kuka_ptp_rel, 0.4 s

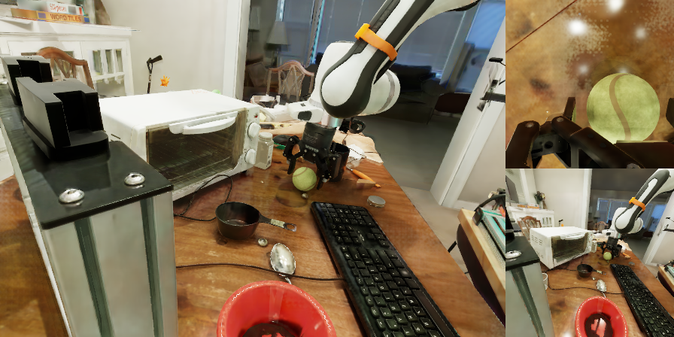R joints 0 25 -10 -132 21 161 -101, 528 -115 26, 9 0 -100, -95 29 -8, 88. Camera 433 566 375, 30 -85 -44, -92 -38 10

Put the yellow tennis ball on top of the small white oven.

PTP_REL {A1 -0.25, A2 0.14, A3 0.22, A4 0.01, A5 0.16, A6 0.19, A7 -0.27}
GRIP(84.7)
